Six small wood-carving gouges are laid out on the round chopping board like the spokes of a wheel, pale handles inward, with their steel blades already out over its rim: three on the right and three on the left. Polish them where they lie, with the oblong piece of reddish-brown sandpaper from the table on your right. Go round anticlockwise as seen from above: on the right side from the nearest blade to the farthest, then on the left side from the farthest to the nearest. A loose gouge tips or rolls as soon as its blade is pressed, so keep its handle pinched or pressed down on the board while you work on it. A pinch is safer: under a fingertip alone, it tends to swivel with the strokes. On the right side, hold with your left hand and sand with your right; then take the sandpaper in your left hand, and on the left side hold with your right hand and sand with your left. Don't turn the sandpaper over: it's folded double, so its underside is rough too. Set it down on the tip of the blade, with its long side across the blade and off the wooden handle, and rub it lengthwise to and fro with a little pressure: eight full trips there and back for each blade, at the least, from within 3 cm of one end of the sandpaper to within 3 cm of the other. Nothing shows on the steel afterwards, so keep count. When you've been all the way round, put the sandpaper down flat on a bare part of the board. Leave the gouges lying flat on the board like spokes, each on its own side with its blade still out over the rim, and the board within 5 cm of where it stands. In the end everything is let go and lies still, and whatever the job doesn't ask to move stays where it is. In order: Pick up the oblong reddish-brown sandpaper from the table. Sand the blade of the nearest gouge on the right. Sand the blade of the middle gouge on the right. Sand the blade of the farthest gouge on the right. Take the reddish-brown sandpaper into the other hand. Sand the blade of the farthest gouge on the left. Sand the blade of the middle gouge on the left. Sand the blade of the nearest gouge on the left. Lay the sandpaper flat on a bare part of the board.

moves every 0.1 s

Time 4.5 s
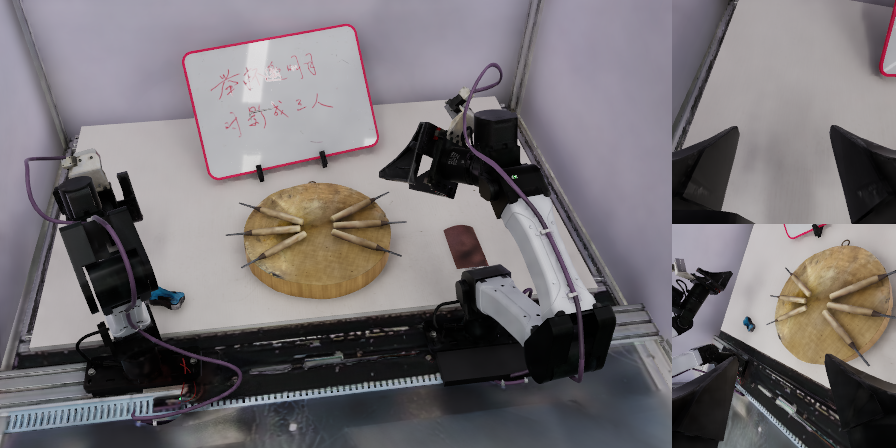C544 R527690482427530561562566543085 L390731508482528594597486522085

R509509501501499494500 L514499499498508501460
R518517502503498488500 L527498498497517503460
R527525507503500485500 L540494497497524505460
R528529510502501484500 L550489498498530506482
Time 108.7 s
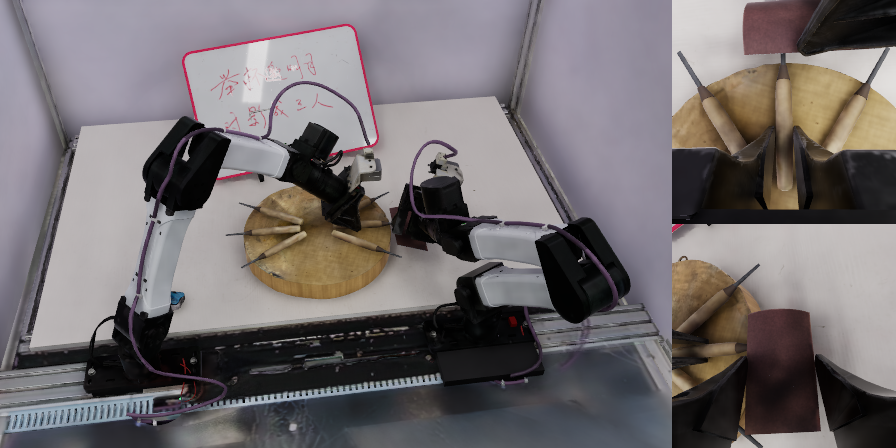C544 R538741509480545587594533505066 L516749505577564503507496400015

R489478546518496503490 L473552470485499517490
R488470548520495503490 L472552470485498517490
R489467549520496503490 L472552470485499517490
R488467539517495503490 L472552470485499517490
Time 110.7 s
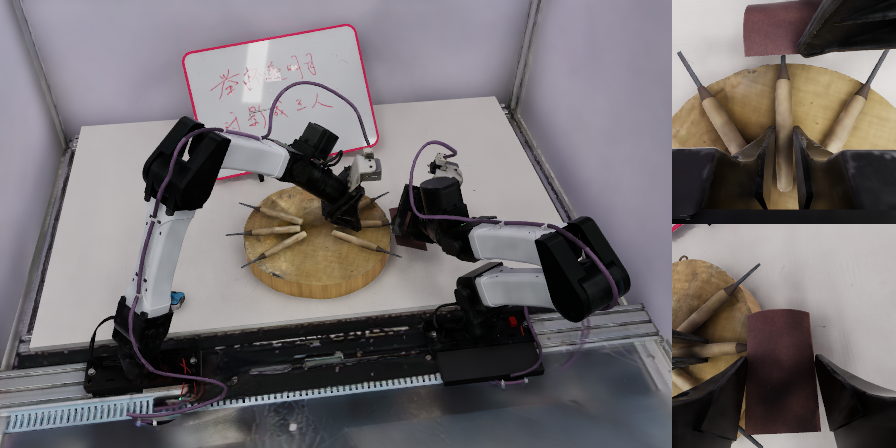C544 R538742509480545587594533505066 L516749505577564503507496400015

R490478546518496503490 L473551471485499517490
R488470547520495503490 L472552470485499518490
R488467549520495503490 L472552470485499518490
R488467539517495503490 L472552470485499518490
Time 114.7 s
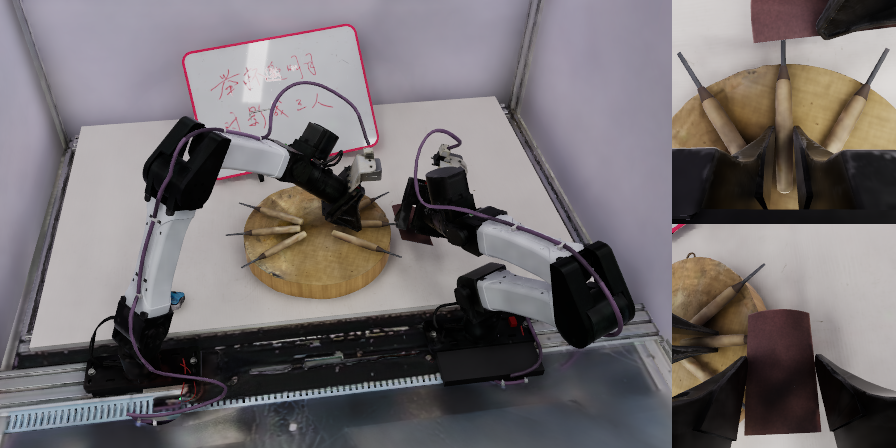C544 R539736505477548585594533507066 L516749505577564503507496400015

R496500502 L472552470485498518490
R497501503502501501490 L472552470485498518490
R499500505504502502490 L472552470485498518490
R500500505504503502490 L472552470485498518490
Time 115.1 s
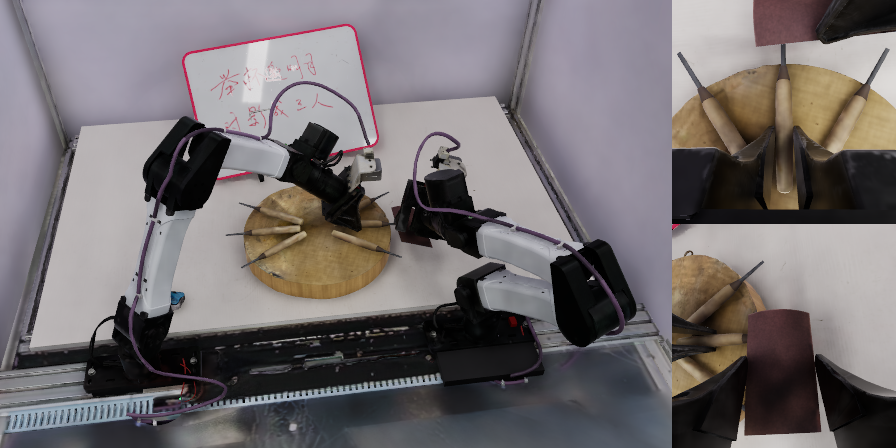C544 R539737504478548585594532506066 L516749505577564503507496400015

R500500505503503502490 L472552470485498518490
R499496505503503502490 L472552470485498518490
R498494505503502502490 L472552470485498518490
R498494504503501502490 L472552470485498518490
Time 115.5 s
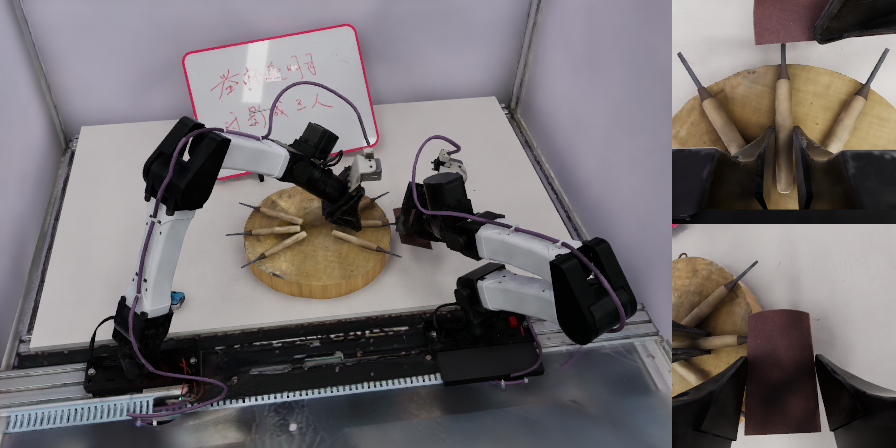C544 R539738505480548586595532504066 L516749505577564503507496400015

R498494504503500502490 L472552470485498518490
R497495504503500502490 L472552470485498518490
R498495503 L472552470485498518490
R498497502 L472552470485498518490
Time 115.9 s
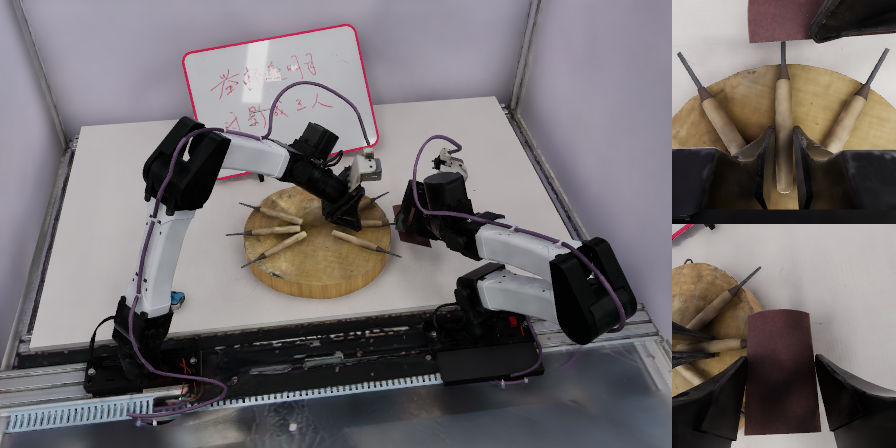C544 R539737506480545587594534505066 L516749505577564503507496400015

L472552470485498518490
L472552470485498518490
L472552470485498518490
L472552470485498518490
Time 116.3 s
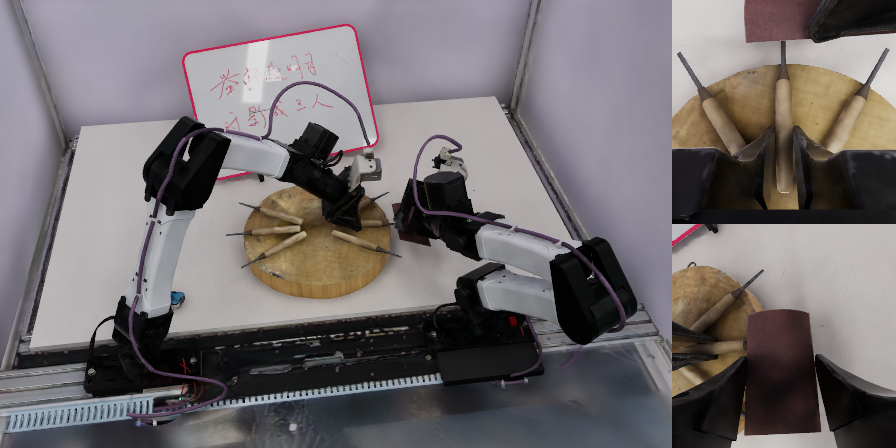C544 R539737506479545587594534505066 L516749505577564503507496400015

L472552470485498518490
L472552470485498518490
L472552470485498518490
L472552470485498518490
L472551470485498518514
L472551470485498518506
L472550470485498518509
L472549474486498518500
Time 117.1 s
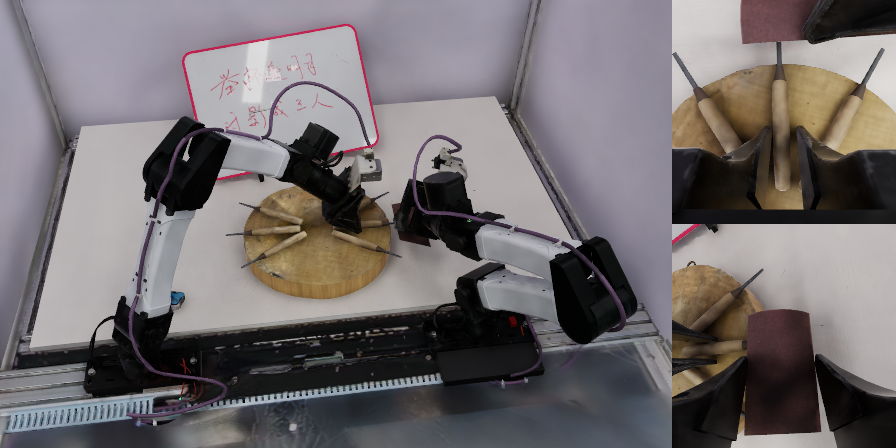C544 R539737506479545587594534505066 L516749505577564502506495400022

L480536482490499512506
L489522490495499507505
L497507499499499502500
L506493508503500497500
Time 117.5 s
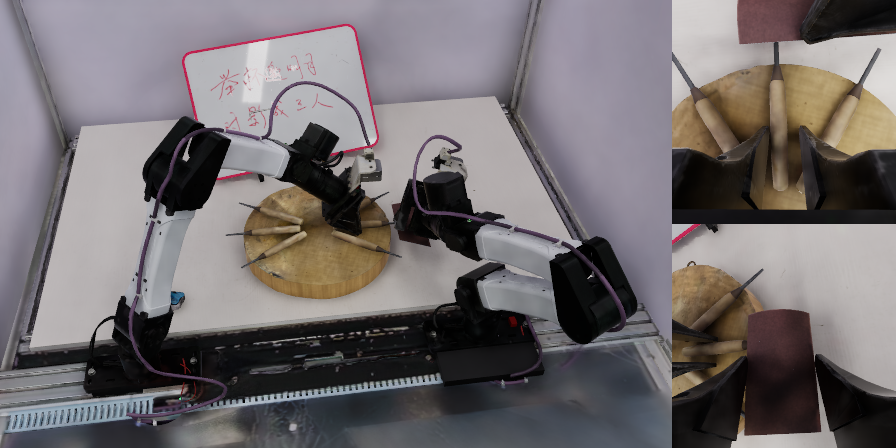C544 R539737506479545587594534505066 L516749504577564501506494400027

L505483508505500496500
L505472509507499495500
L506465508508499494500
L506457509509499493500
L505458509509499493500
L506458509509500492500
L507458508509500492500
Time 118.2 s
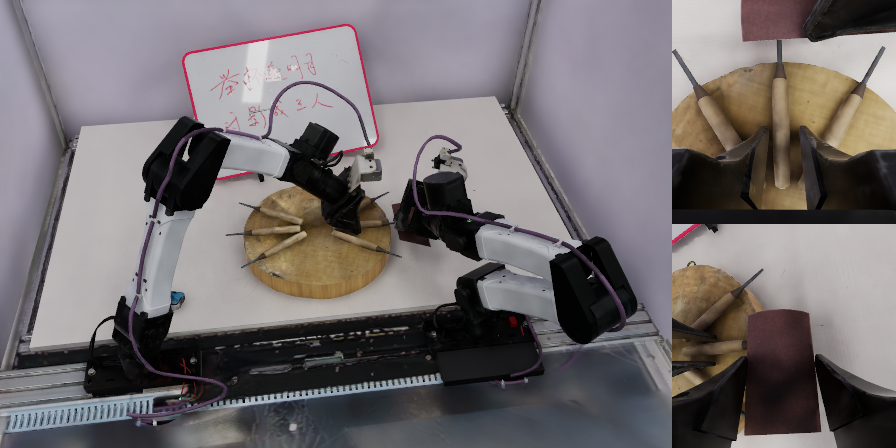C544 R539737506479545587594534505066 L516749505576565502507495400027

L507458507509500492500
L508458507509501492500
L508458507508501491500
L508460506508501492500
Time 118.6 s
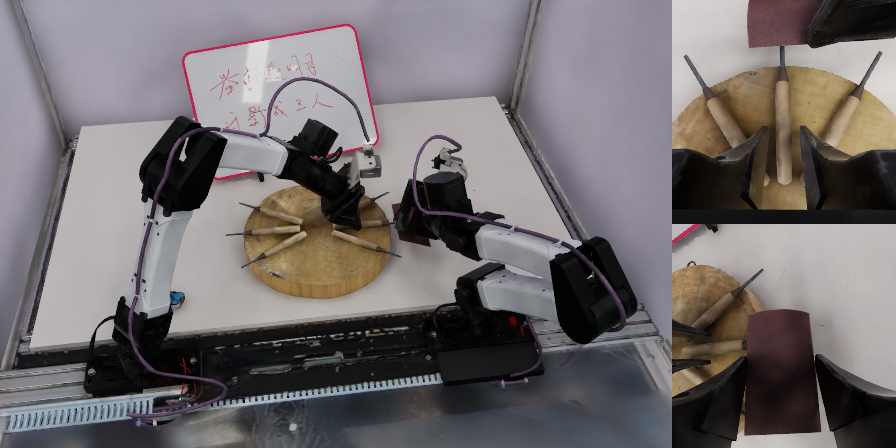C544 R539737506479545587594534505066 L516745505577563504507498400027

L507468505506501493500
L507479504504501495500
L505490504502501496500
L504498502
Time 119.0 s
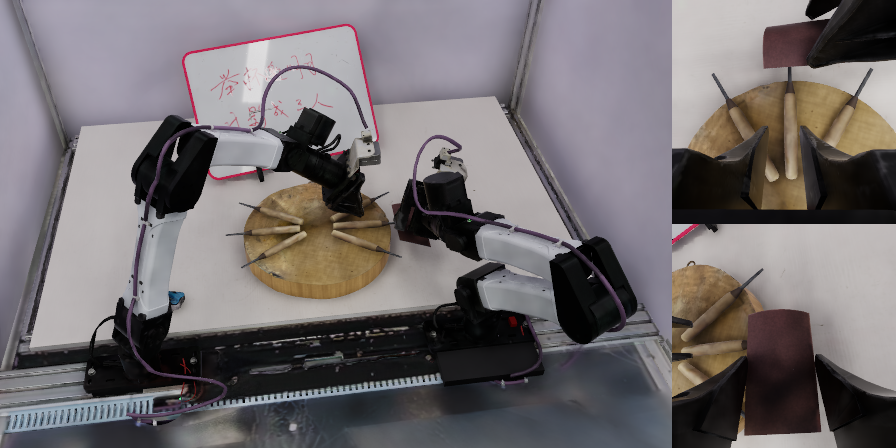C544 R539737506479545587594534505066 L517738507580560507507503400027

L503502500
L502503498
L501504498
L500504498
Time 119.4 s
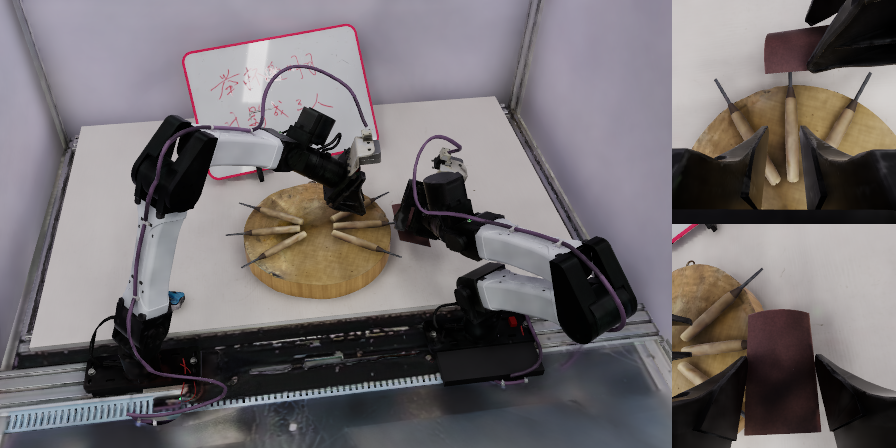C544 R539737506479545587594534505066 L518737507581558507506503400027

L500505498
L499505499
L499505499
L499505499
L499505499
L499505499
L499505500
L499505499
L499505499
L499505499
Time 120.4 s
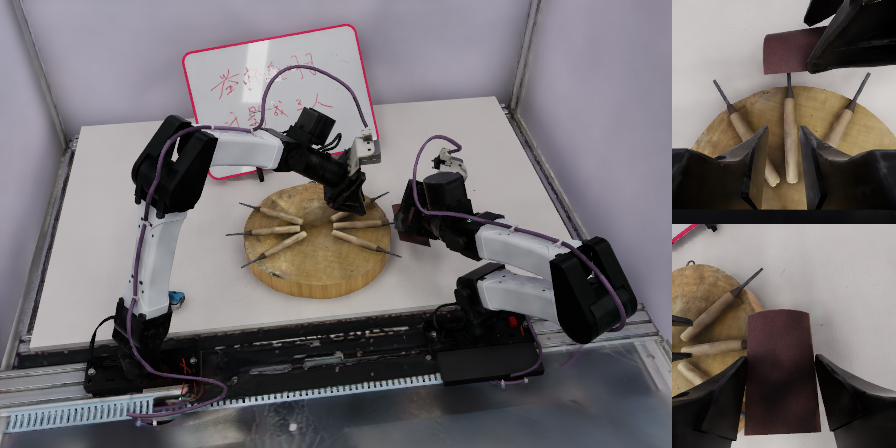C544 R539737506479545587594534505066 L518737507581558506506503400027

L499504499
L499503500
L499502500
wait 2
R498493499499497499490 L496502503498492503500
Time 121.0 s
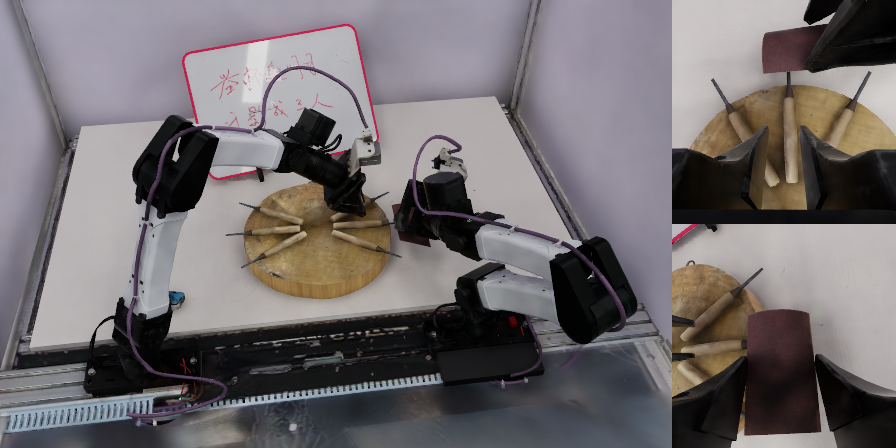C544 R539737506479545587594534505066 L518738507581558506506502400027

R495487498499494498490 L492504506496484506500
R490473505503489500490 L489504510496478506500
R483457514508484503490 L487503513497475506500
R481450519511483505490 L489500512498477505500
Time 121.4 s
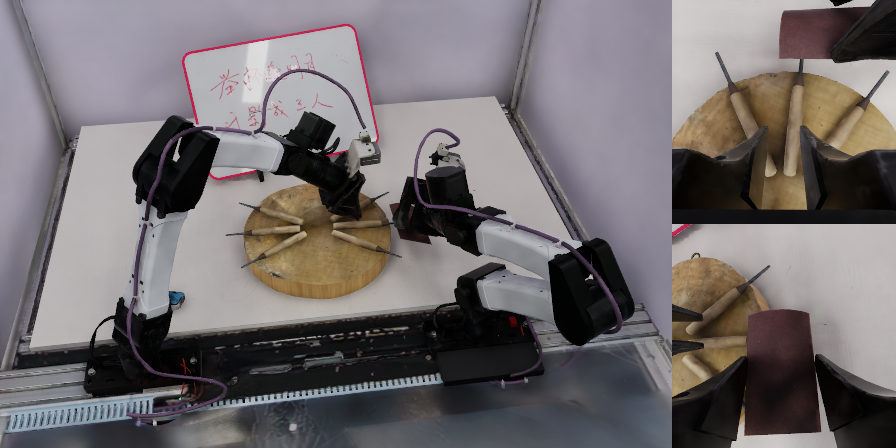C544 R538734506474546585594533510066 L515742509576564515522497403027

R482452526515478505490 L491496516500475504500
R482455531518474505490 L492495520501473503500
R486459538520471504490 L491499521501472503500
R486458542522469504490 L490504520500471503500
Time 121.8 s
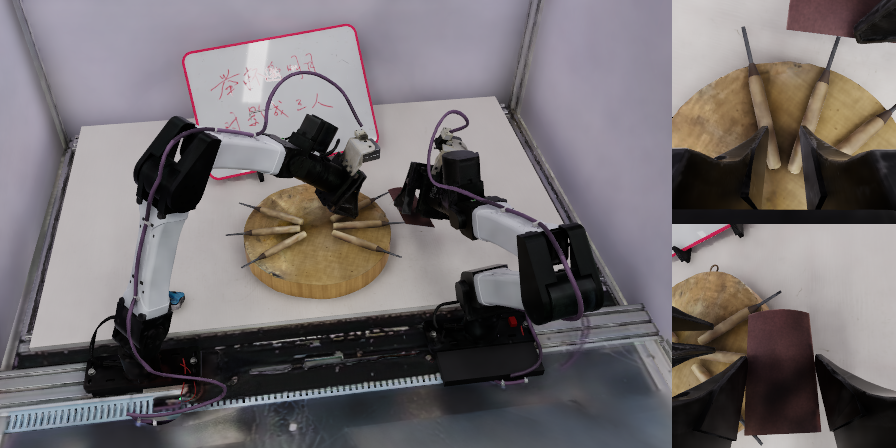C544 R538731514462543582590536523066 L513744513568568529543495410027

R485457543523467504490 L494496519502477500500
R486456543524467505490 L498488518504483497500
R488458539523470504490 L501487514505489497500
R490460535522474504490 L501488510505493498500
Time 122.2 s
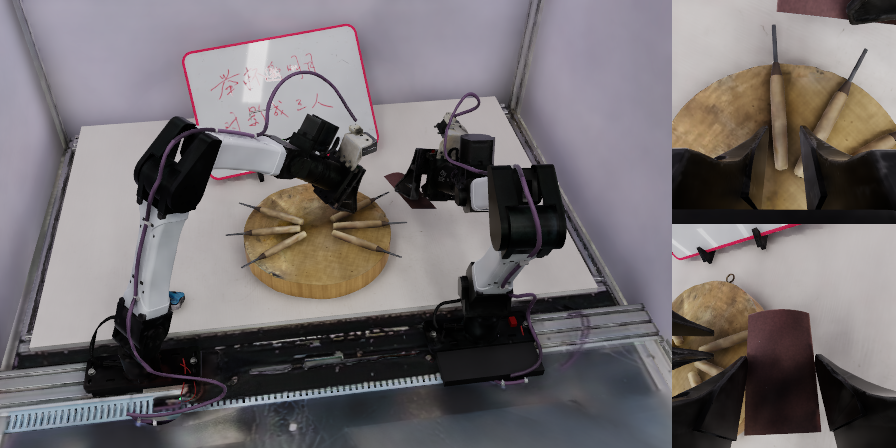C544 R538730525444536574581538543066 L512743516564567538555495417027

R492465529519478503490 L501490508505495499500
R493469520516483502490 L501491506504496499500
R495474517513488501490 L501491505504497499500
R496477515510492500490 L501491505504497499500
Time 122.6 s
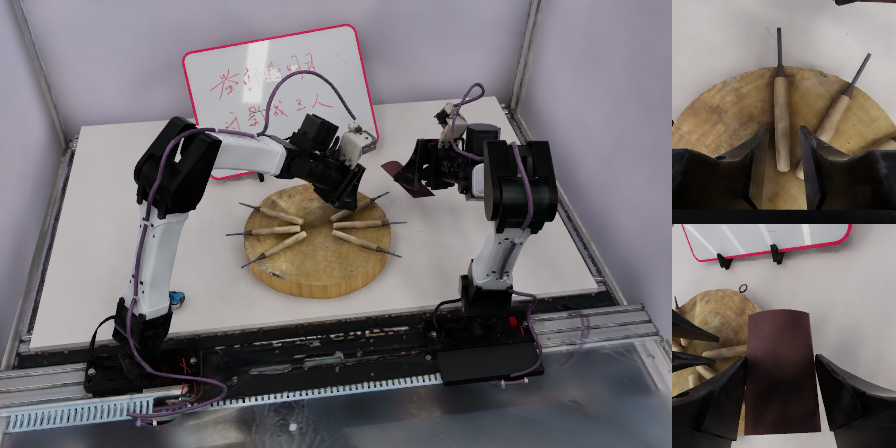C544 R537728530434530569575538555066 L512743517563567540557495418027

R498481517508495500490 L501492504504498499500
R499483517506497500490 L501493502503498500500
R499484516505497500490 L500493501
R500485516505498500490 L500494500
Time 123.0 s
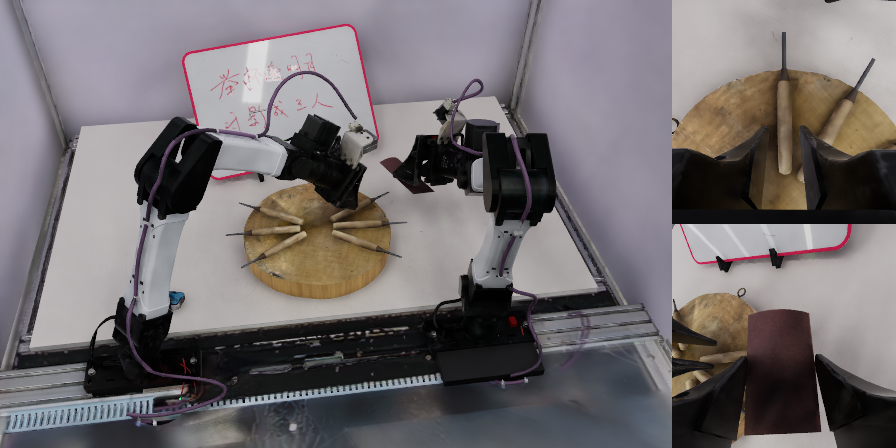C544 R537727533434530569574538555066 L512743518562566542559497419027

R500485516505499500490 L500494500
R500487513504499500490 L500494500
R500486511505499500490 L500494500
R501484510505499501490 L500494500
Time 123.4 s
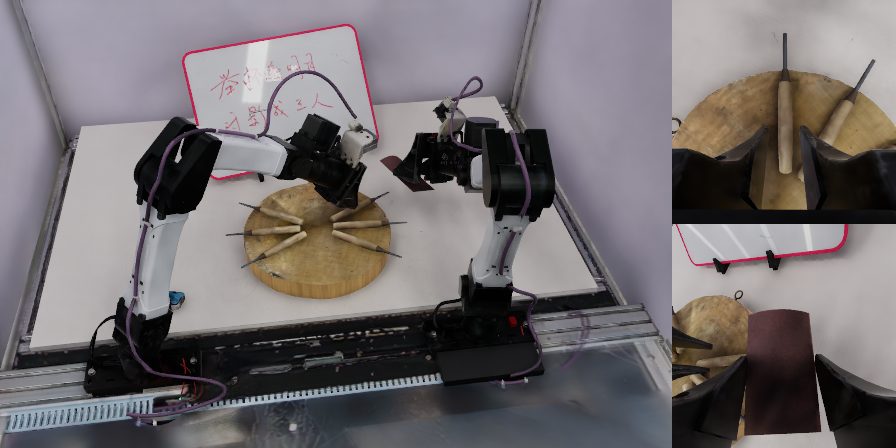C544 R537728534434531569575538554066 L512742518562566543559498419027

R501484509505498501490 L500496500
R500484509506498500490
R499484508506498500490
R499486507505498501490
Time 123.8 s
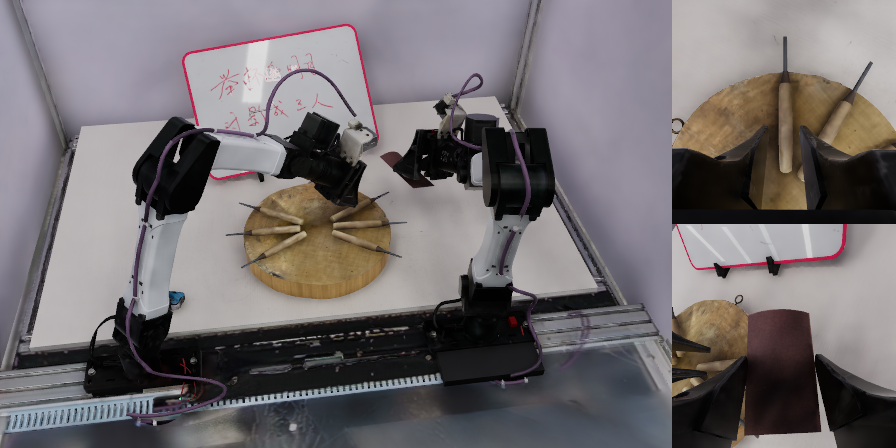C544 R537726536434529569575537555066 L512741518562565543559498419027

R499491503503498501490
R499494501502498501490
R500497500
hold
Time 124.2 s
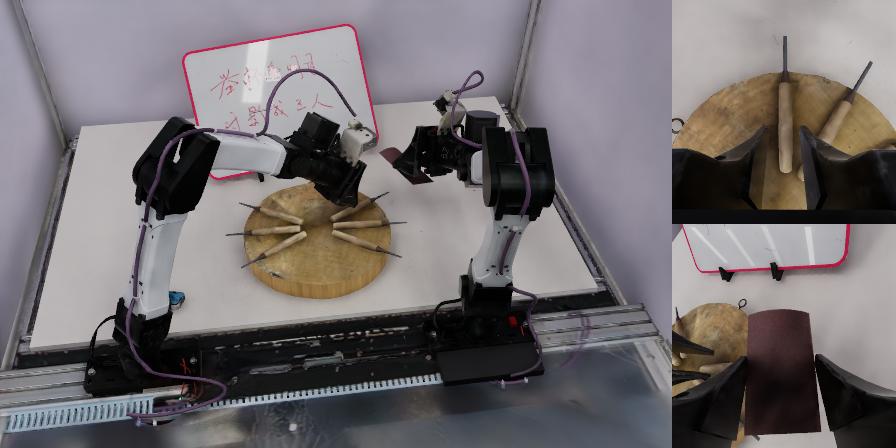C544 R537724536433527569573537557066 L512741518562565543559498419027

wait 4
L502505501
L502509501
L503513501
L503515501500501499500
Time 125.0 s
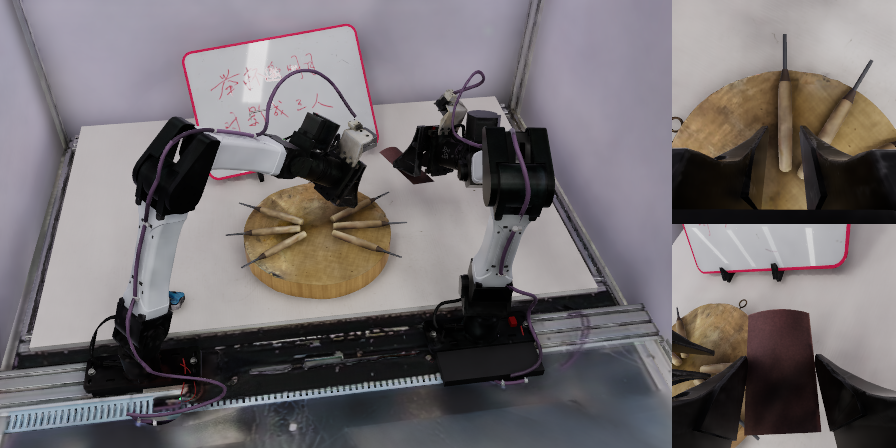C544 R537724536433527569573537557066 L512741518562566543559498419027

L503517501
L502521500
L501525498
L500527497
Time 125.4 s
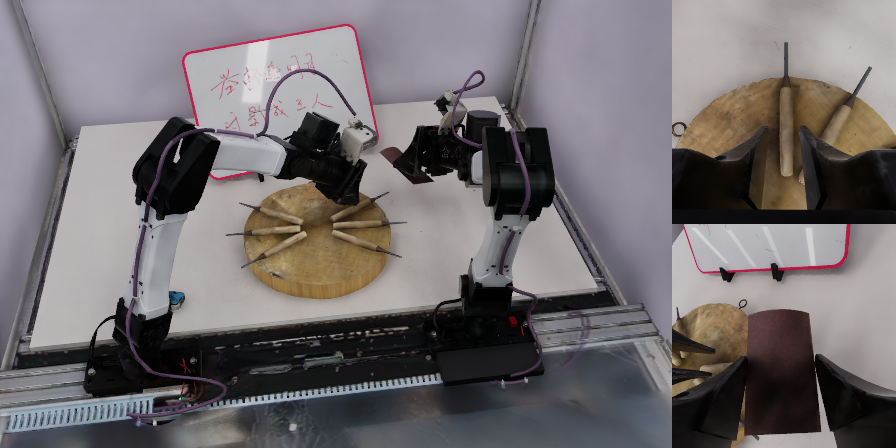C544 R537724536433527569573537557066 L513740519563564545559498419027

L500529497
L500528497
L500526497
L499525497
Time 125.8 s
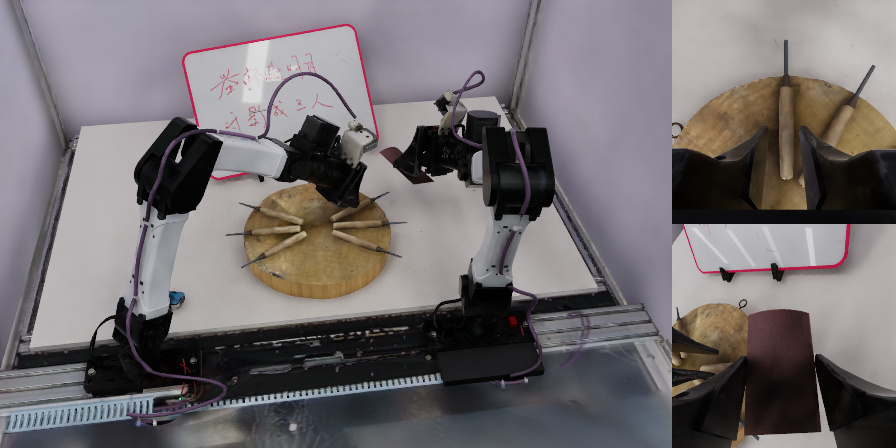C544 R537724536433527569573537557066 L513742519563564545559498419027

L499523496
L499523496
L499524496498501502500
L499523496498501502500
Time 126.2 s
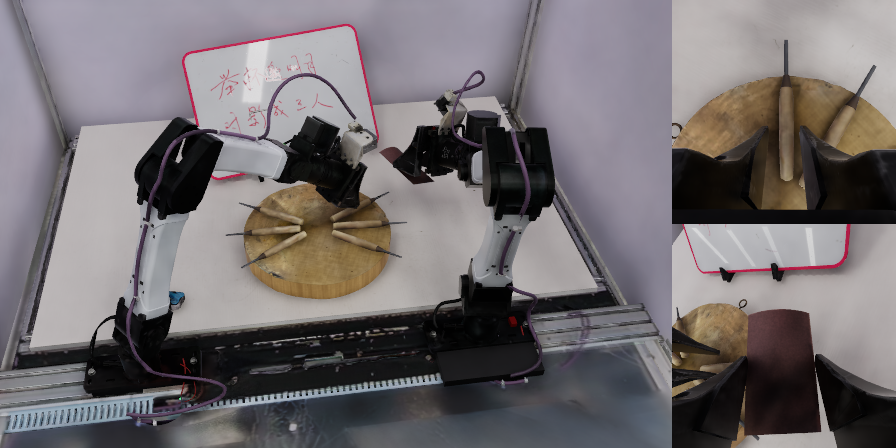C544 R537724536433527569573537557066 L513743519563564544559498419027

L499521496498501502500
L500513497
L501503499
L502496501
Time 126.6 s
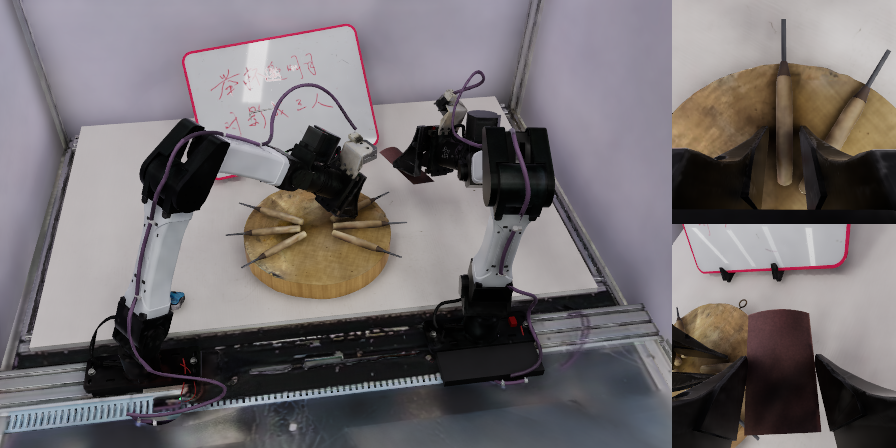C544 R537724536433527569573537557066 L513749518562566543559497419027

L502496500
L501498500
hold
L500498500
hold
L500498500
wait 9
L500499500500500500490
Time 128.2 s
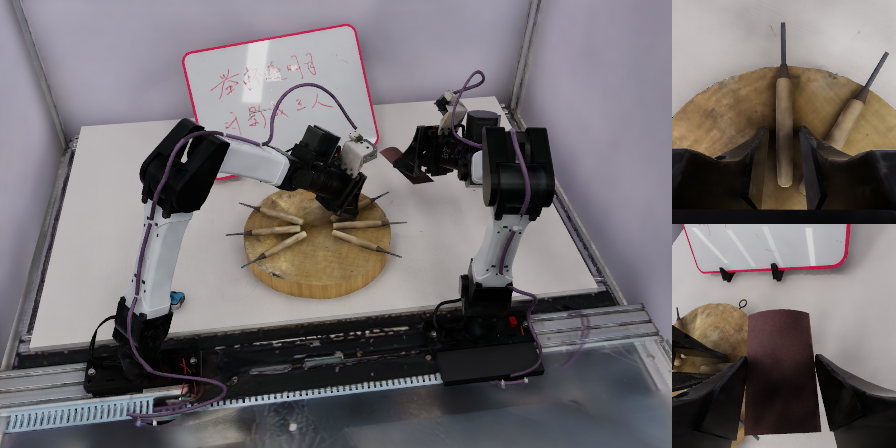C544 R537724536433527569573537557066 L513748518562565543558498419026

L500501500500500500490
L499503498499500500493
L498506497498500501500
L497508496497500502500
L496511495497500503500
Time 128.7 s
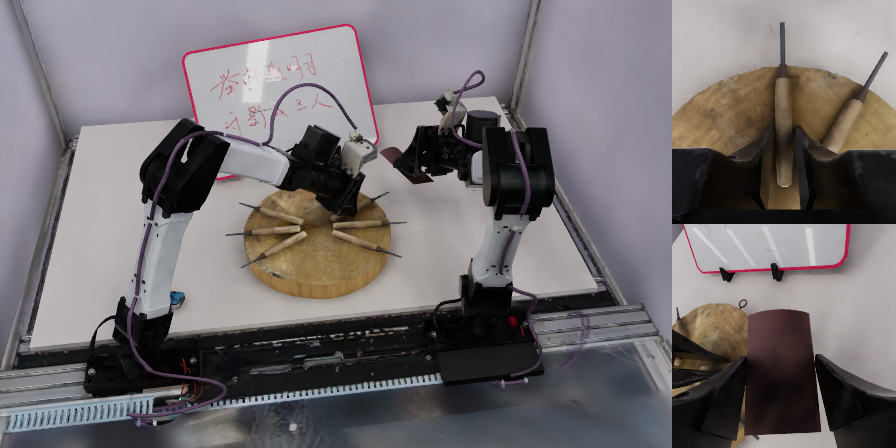C544 R537724536433527569573537557066 L513748518562566543558498419018

L495512495496500503500
L495511495497500503500
L496511496497500502500
L496510497497500502500
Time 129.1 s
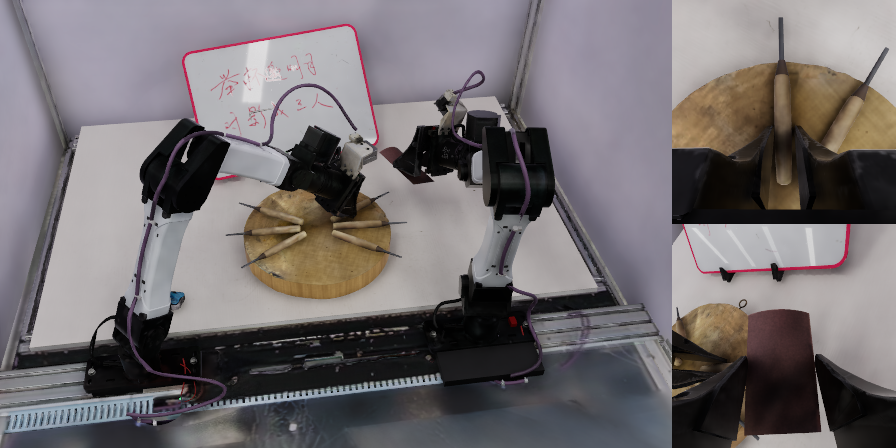C544 R537724536433527569573537557066 L513749518562566542558497419018

L497510497498500502500
L496510497498500502500
L496510497498499502500
L496509497498499502500
L496509497498500502500
L497509497498500502500
L497509497498499502500
L497509497498499502500
L497509498
L495513495497500503500
L493517493495499504500
L487529487492499508500
L482541481489499511500
R497511496497501497490 L479547477487500513482
R494520493495501495490 L477552473485500514482
R493525491494501495490 L475555472484500515485
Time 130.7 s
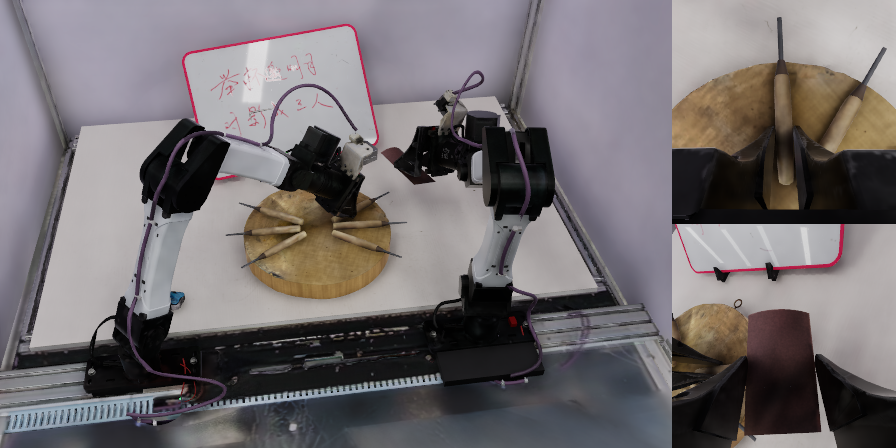C544 R537725537435529570575535556066 L513749517563566541558497418015

R492528488492500495490 L476554473485499515485
R493530486492500495490 L477553474485499514485
R495530484491500496490 L476553474485499514490
R495529483491500496490 L476553474485499514490
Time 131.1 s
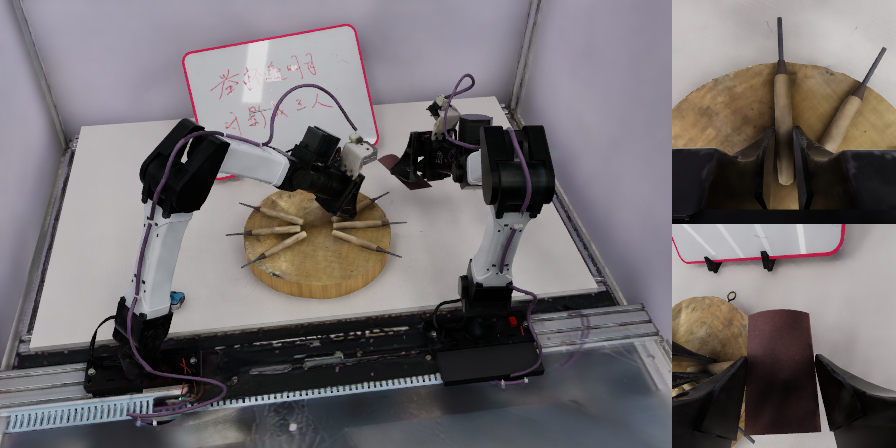C544 R536729536436534569577533554066 L513749517563566541558497418015

R496526484492500497490 L476553474485499514490
R495524484493499497490 L476553474485499514490
R495524484493499497490 L477553474485499515490
R495524484493499497490 L476553474485499515490
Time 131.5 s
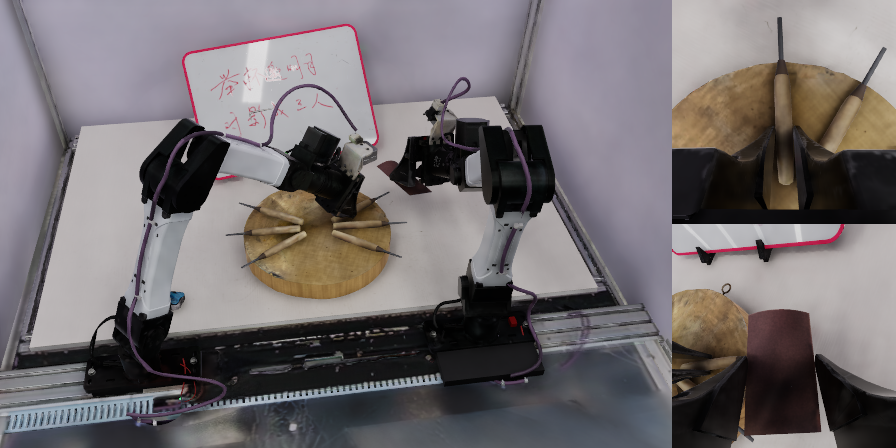C544 R535732535438537569578533553066 L513749517563566542558497418015

R495525483492499497490 L476553474485499515490
R496522484493499498490 L476553474485499515490
R496519485494499499490 L476553474485499515490
R496517486494499499490 L476553474485499515490
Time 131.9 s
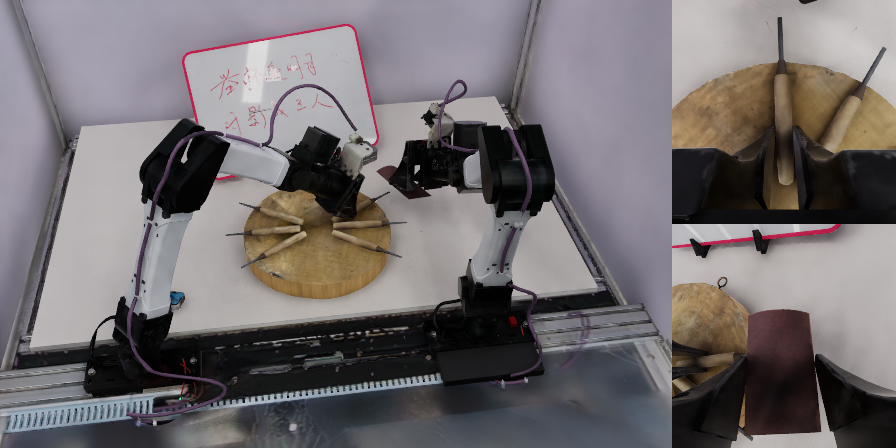C544 R535734534439539568579532552066 L513749517563566542557497418015

R496515487495499499490 L476553474485499515490
R496514487495498500490 L476553474485499515490
R496514487495498500490 L476553474485499515490
R497512489496498500490 L476553474485499515490
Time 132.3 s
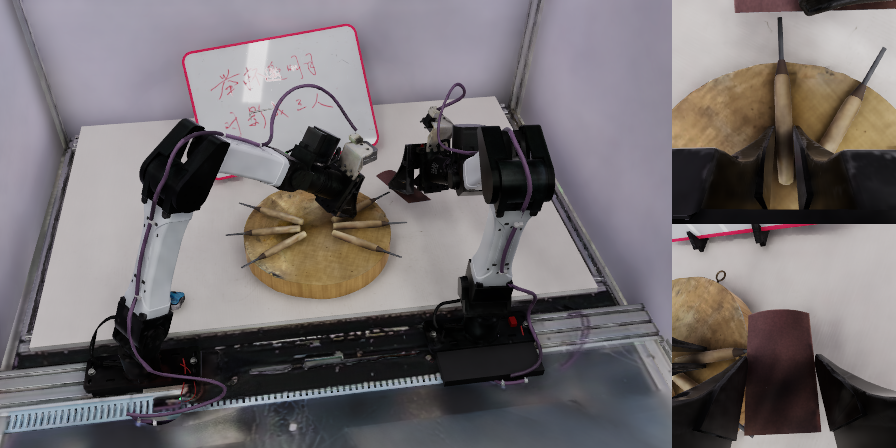C544 R535737533439542567579533551066 L513749517563566542557497418015

R497508492497499500490 L476553474485499515490
R498503496 L476553474485499515490
R498500498 L476553474485499515490
L476553474485499515490
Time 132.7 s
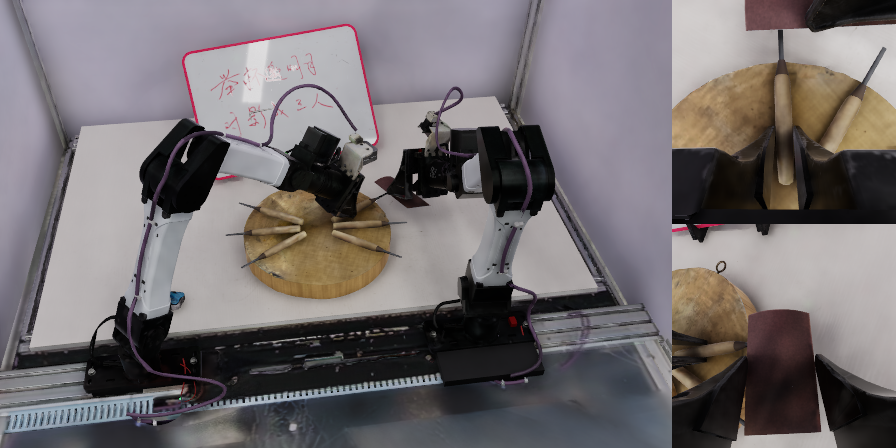C544 R534738531438543566579534551066 L513749517563566542557497418015

L476553474485499515490
L476553474485499515490
L476553474485499515490
R497495499502500502490 L476553474485499515490
R493492498504499503490 L476553474485499515490
R495497496503499502490 L476553474485499515490
R499500496502498502490 L476553474485499515490
R498494504503500502490 L476553474485499515490
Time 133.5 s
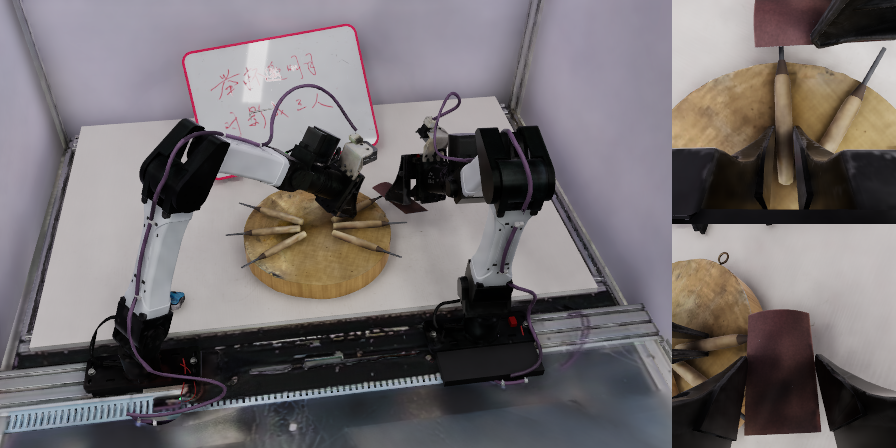C544 R533740529437544564578535552066 L513749517563566542557497418015

R495490509503500503490 L476553474485499515490
R486488521506500505490 L476553474485499515490
R481487535510502506490 L476553474485499515490
R477486544513502507490 L476553474485499515490
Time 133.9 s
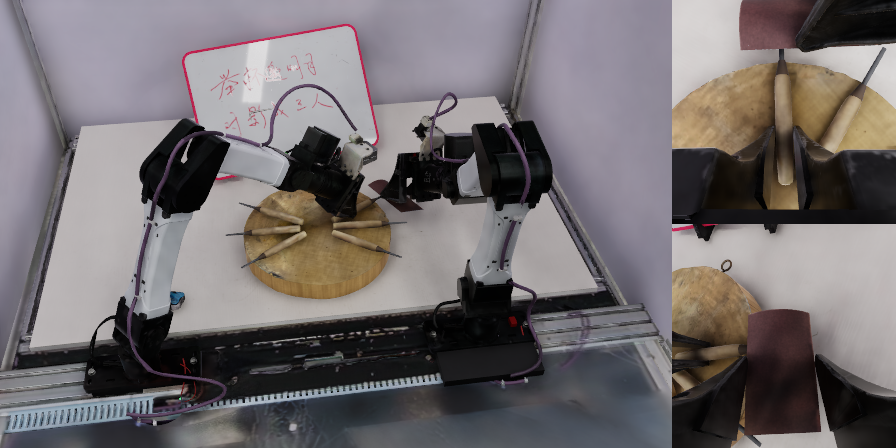C544 R530741532436540565577536553066 L513749517563566542558497418015

R475484549513503507490 L476553474485499515490
R474483550513503507490 L476553474485500515490
R476483544511502507490 L476553474485500515490
R488491521505500504490 L476553474485500515490
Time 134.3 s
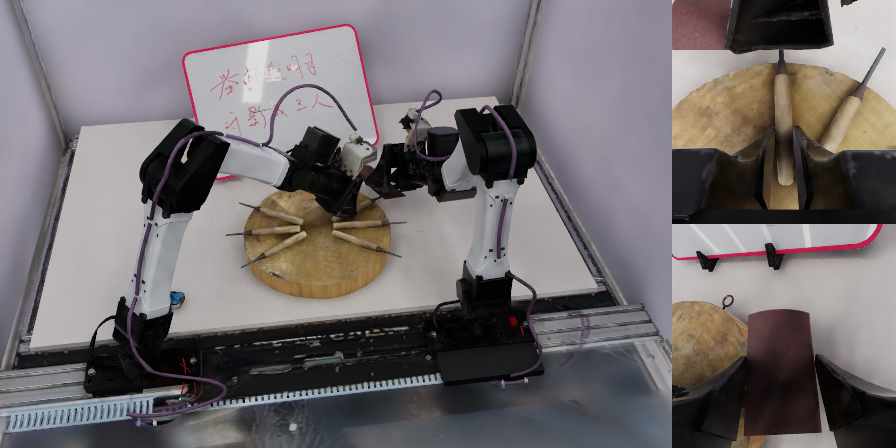C544 R522741543434533568575535556066 L513749517563566542558497418015

R501498498499498501490 L476553474485500515490
R512502480495498499490 L476553474485500515490
R518505467492497497490 L476553474485500515490
R521507458489496496490 L476553474485500515490
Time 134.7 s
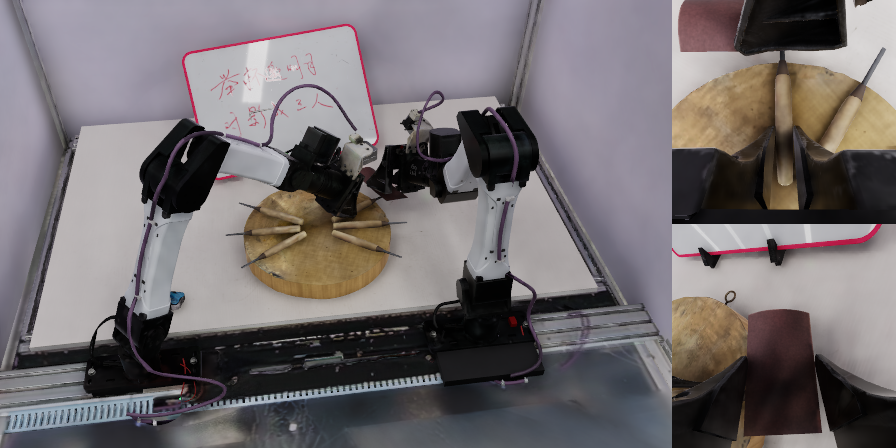C544 R525740539434535567575536555066 L513749517563566541558497418015

R525507456489497495490 L476553474485500515490
R527506457489498495490 L476553474485499515490
R526506461491499495490 L476553474485499515490
R512498484496500498490 L476553474485499515490
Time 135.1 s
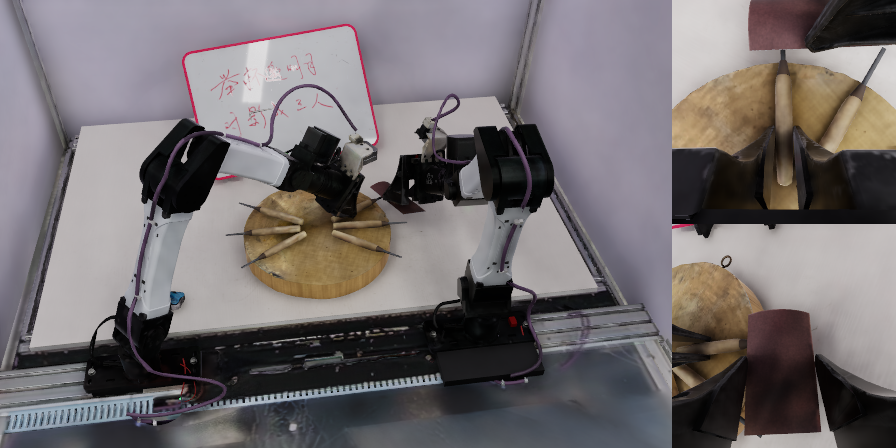C544 R533740528437542565578536552066 L513749517563566541557497418015

R498490506502500501490 L476553474485499515490
R486489526507500504490 L476553474485499515490
R480487540510501505490 L476553474485499515490
R477485547512502506490 L476553474485499515490
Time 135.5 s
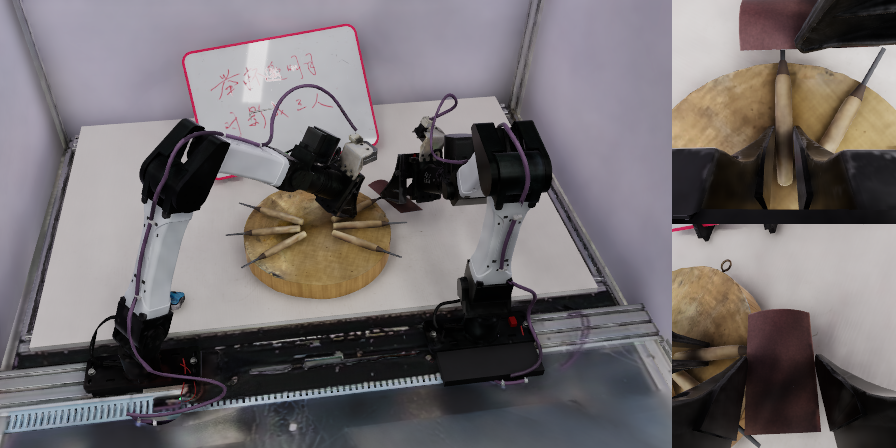C544 R530741532436540565577536553066 L513749517563566541557497418015

R475484549513503507490 L476553474485499515490
R474484549512503507490 L476553474485499515490
R477483544511503507490 L476553474485499515490
R488491521505500504490 L476553474485499515490
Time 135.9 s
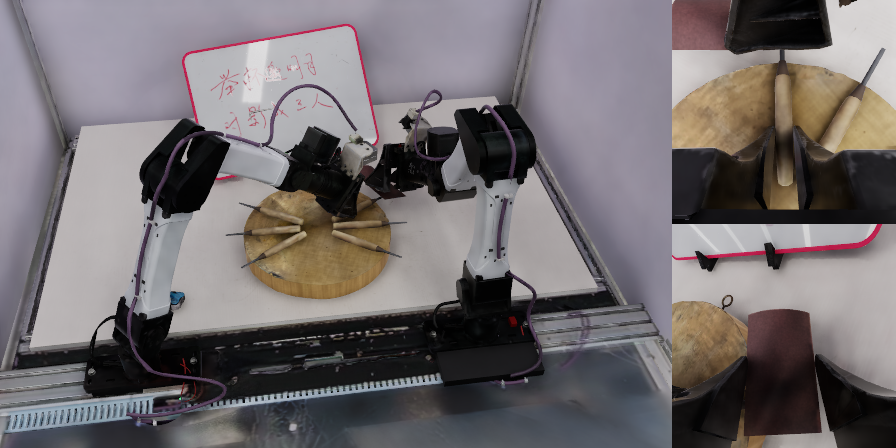C544 R522741543434533568575535556066 L513749517563566541557497418015

R501499498499498501490 L476553474485499515490
R512502480495497499490 L476553474485499515490
R518505467492497497490 L476553474485499515490
R521507458490496496490 L476553474485499515490
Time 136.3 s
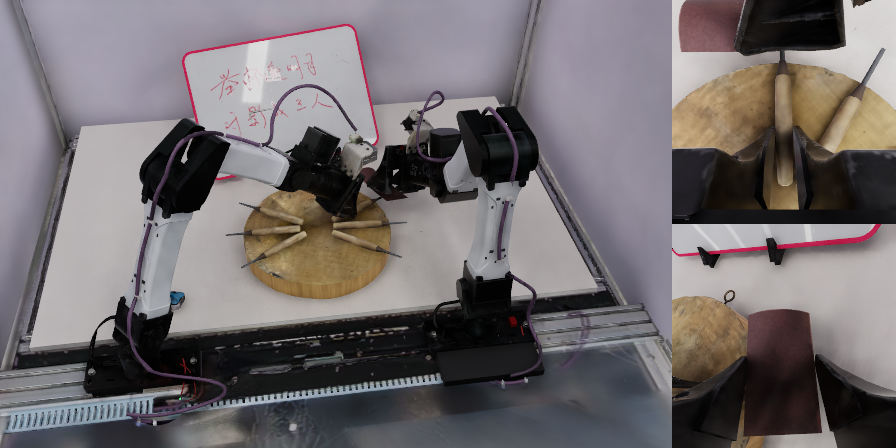C544 R525741539434535567575536555066 L513749517563566541557497418015

R525507456489497495490 L476553474485499515490
R527506457489498495490 L476553474485499515490
R525506461490499495490 L476553474485499515490
R512498484496500498490 L476553474485499515490
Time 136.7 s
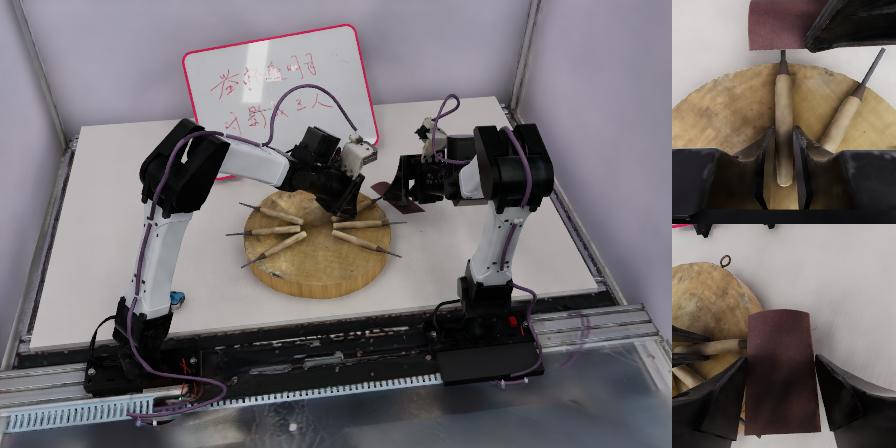C544 R532741528437543565577536552066 L513749517563566541557497418015

R498490506502500501490 L476553474485499515490
R486489525507500504490 L476553474485499515490
R480488539510501506490 L476553474485499515490
R477486546513502506490 L476553474485499515490
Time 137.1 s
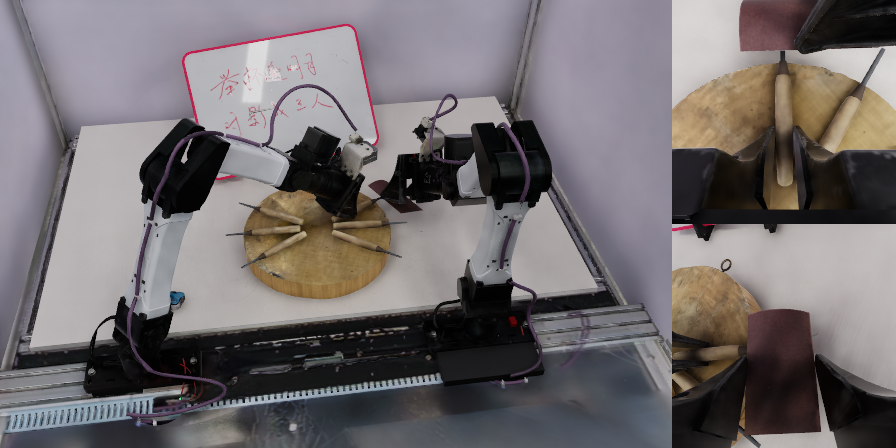C544 R530741532436540565577536553066 L513749517563566541557497418015

R475485549513503507490 L476553474485499515490
R474484549512503507490 L475553474485499515490
R476484544510502507490 L475553474485499515490
R488492521504500504490 L475553474485499515490
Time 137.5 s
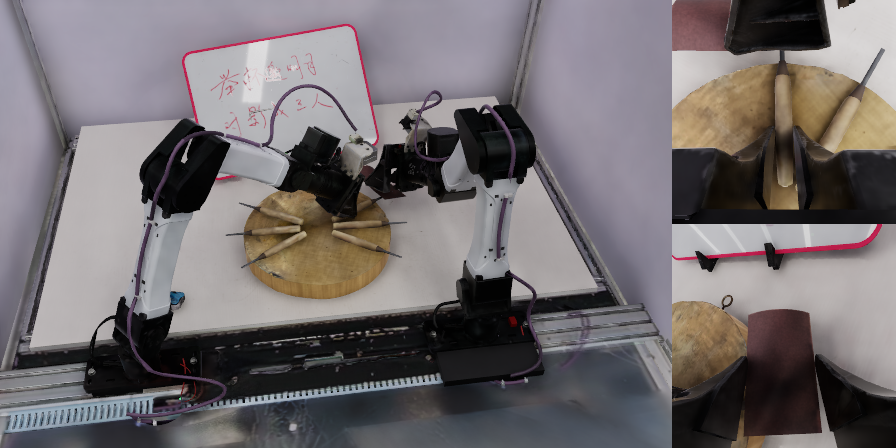C544 R522741543434533568575535556066 L513749517563566541557496418015

R501499498499498501490 L475553474485499515490
R512502479495498498490 L475553474485499515490
R518505466492497497490 L475553474485499515490
R521507458490496496490 L475553474485499515490
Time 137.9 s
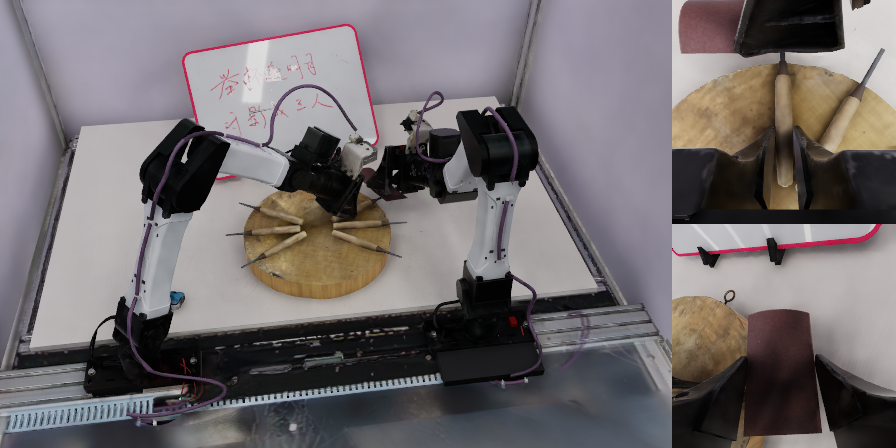C544 R525741539434535567575536556066 L513749517563566541557497418015

R525508456489497495490 L475553474485499515490
R527507457489498495490 L475553474485499515490
R525506461490499495490 L475553474485499515490
R512498483496500498490 L475553474485499515490
